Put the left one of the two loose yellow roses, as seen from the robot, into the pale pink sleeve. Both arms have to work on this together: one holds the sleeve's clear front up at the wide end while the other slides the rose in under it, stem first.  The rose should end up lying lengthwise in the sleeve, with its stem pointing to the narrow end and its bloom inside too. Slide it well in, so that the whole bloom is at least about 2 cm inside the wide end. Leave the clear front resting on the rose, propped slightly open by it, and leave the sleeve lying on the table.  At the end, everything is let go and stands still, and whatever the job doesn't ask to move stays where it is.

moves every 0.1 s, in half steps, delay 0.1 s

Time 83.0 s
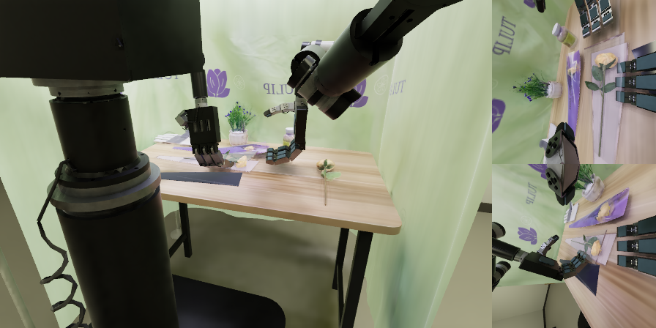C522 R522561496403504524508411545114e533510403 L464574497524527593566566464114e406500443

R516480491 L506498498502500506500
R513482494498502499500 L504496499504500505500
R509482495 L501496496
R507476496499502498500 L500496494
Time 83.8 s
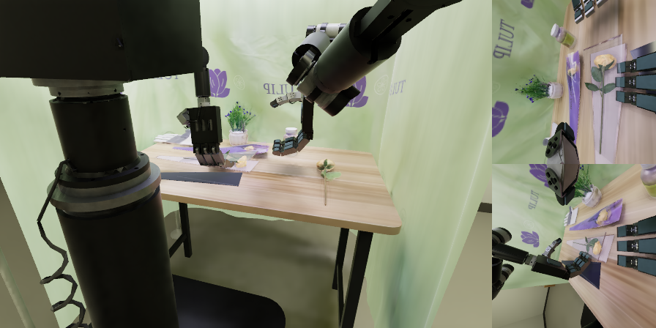C522 R526551493404506528508412547114e532508404 L465573496523526594564568465114e408500441

R507478494498502501500 L498498492
R507478496 L497496488
R509476495498502499500 L495494485
R509474495498504499500 L495494483
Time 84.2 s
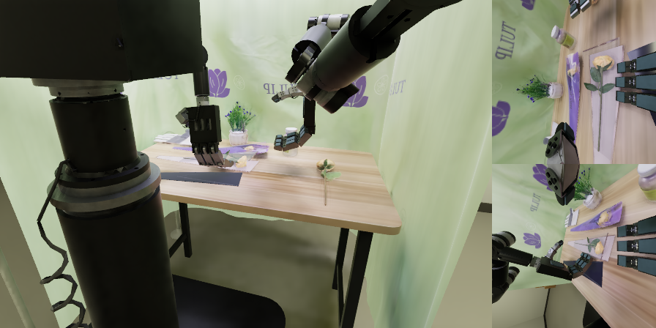C522 R527546492405507530509413548114e532507405 L464572493523526594564568465114e408503439

R507478496 L496496487
R504490499 L496488487
L495480485
L495478485
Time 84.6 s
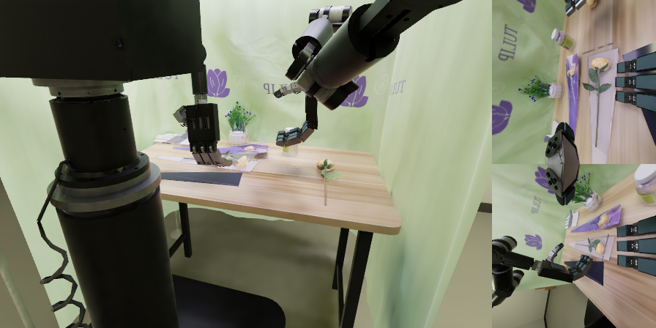C522 R529544491405507531509413548114e532506406 L463569490523526594564568465114e408506436

L496476487
L497482488
L497482490
Re511504501 L497476490e498500507
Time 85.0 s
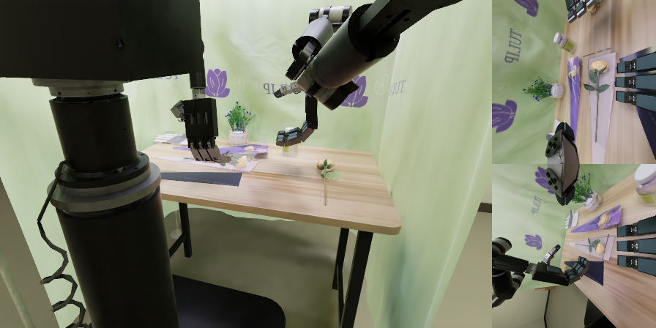C522 R529544491405507531509413548114e532506406 L463565488523526594564568465114e408507434

Re511504501 L499474490501500502500e498498507
L500478487
L498478494
L498482494
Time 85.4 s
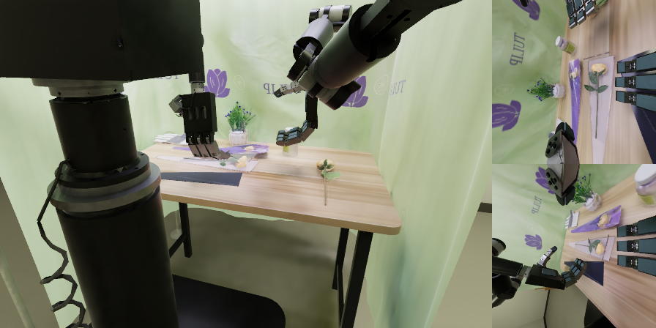C522 R529543492405507531509413548114e533506406 L462560486523527594563569465114e408508433

L498484494
L498484494
L498486494
L499488496
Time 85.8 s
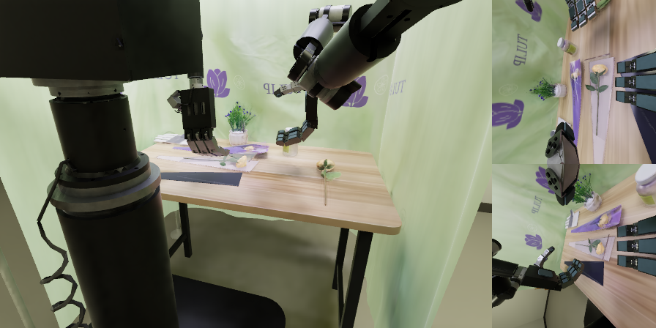C522 R529543492405507531509413548114e533506406 L462557485523527594564569465114e408507433

L501488498
L501488498
L499490498e498496513
L498490499e496498514
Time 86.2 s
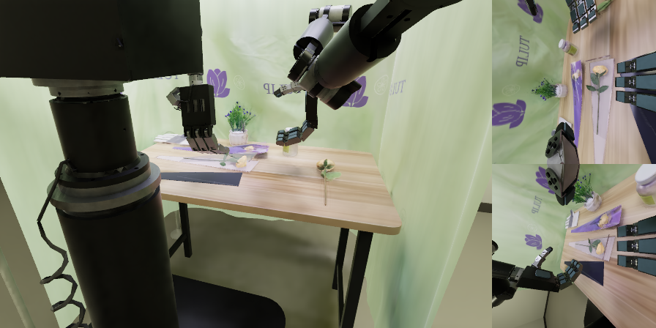C522 R529543492405507531509413548114e533506406 L462554483523527593563569464114e409507433

L499490498
L500492500
L499494498
L499494498
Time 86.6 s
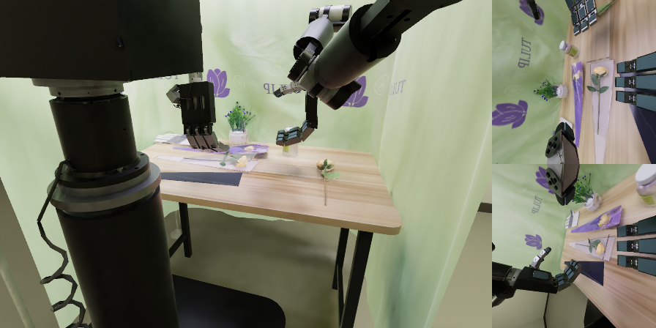C522 R529543492405507531509413548114e533506406 L462553483523526594563569465114e408507434

L500496500
L500496500
L499494498
L499494498e497496511
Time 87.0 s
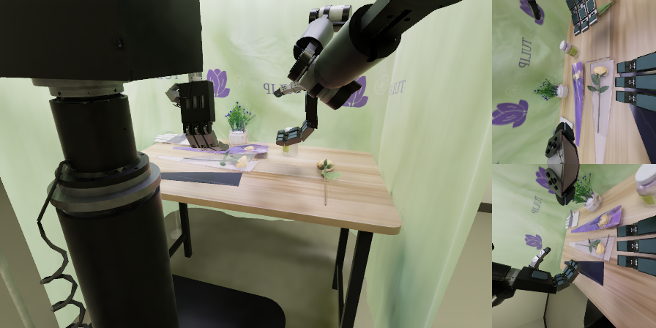C522 R529543492405507531509413548114e533506406 L461552483523527594563569465114e408507434

L500494500e496496514
L500496500
L500496500
L500496500
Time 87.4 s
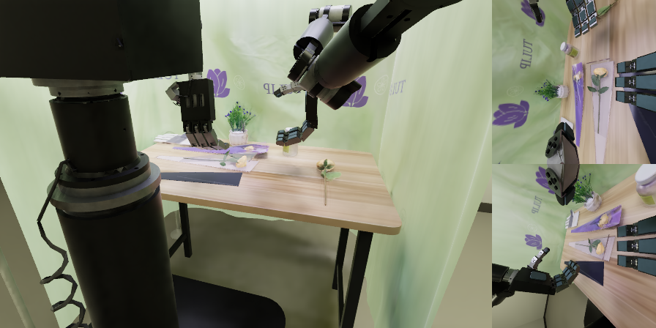C522 R529543492405507531509413548114e533506406 L462551482524527593563569464114e408507435

L500494500
Re511502501 L499494498
Re511502501
hold
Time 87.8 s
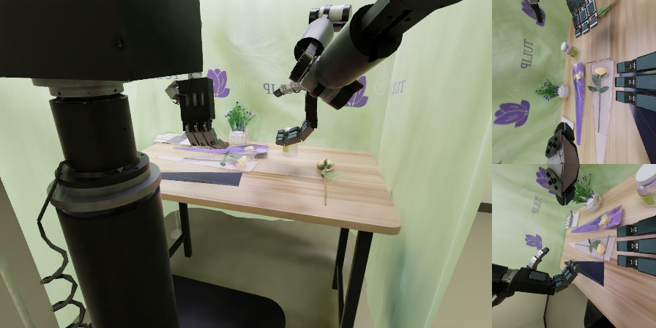C522 R528543492405507531509413548114e534507406 L462550482523527593563569465114e408506436

hold
hold
hold
hold
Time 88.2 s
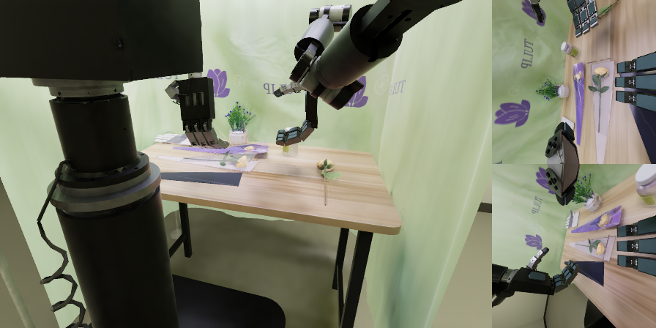C522 R529543492405507531509413548114e534507406 L462550483523526594563569465114e408506436

hold
hold
hold
hold
